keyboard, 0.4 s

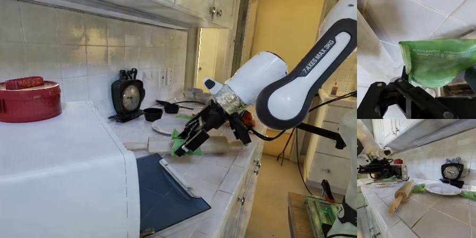R 14 272 595, -66 75 5, -1 5 -100, 78. Camera 352, 2 30 95, 100 -6 0

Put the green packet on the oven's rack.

> a28 r24 s42 k1 e2 j7 x39
